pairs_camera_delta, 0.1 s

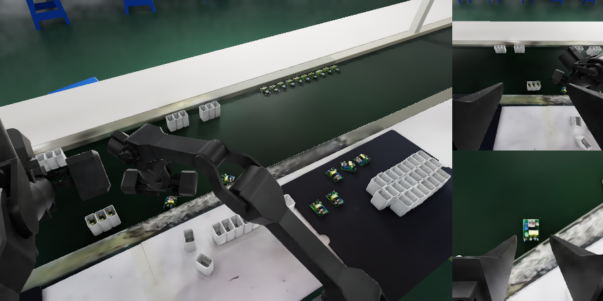R -163 118 792, 5 51 86, 100 3 -8, 45. L -280 57 444, -37 -3 93, 88 -34 34, 86. Camera 689, 0 -70 -72

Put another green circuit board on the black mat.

R: position x=+0 y=+1 z=+2 rotation rx=+0.1 ry=+0.0 rz=+0.1 grip=-1 | L: position x=+0 y=+0 z=+0
